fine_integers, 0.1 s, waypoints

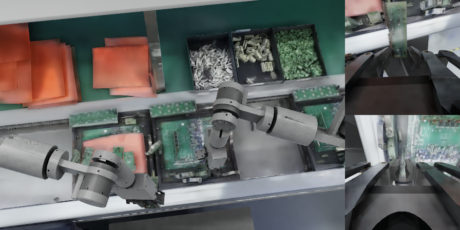R 307 -100 170, 0 0 -100, 100 2 0, 11. L 197 98 217, -12 -19 -97, -17 -96 21, 33. Camera 18 53 1238, 40 -5 -91, -12 -99 0
30695,-10021,17012,-21988,-22418,-26,1113,19679,9762,21712,29203,-2707,-1464,3262

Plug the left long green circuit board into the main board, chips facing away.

30373,-9214,22017,-18620,-24353,-2584,1604,22798,6052,23425,26376,-4679,-2402,2350
